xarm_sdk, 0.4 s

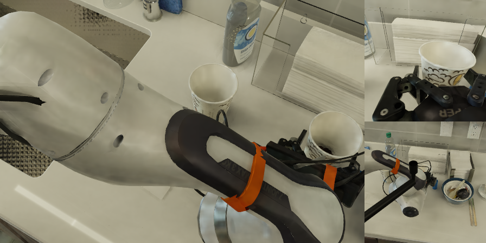R 644 -485 72, 97 0 -26, 2 -100 8, 84. Camera 211 -449 748, 43 26 -86, 52 -85 0
arm.set_servo_cartesian([644.0, -485.1, 72.4, 163.7, -74.5, 16.9])
arm.set_gripper_position(843)

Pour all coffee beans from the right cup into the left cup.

arm.set_servo_cartesian([647.8, -486.4, 69.4, 163.6, -73.1, 16.0])
arm.set_gripper_position(850)
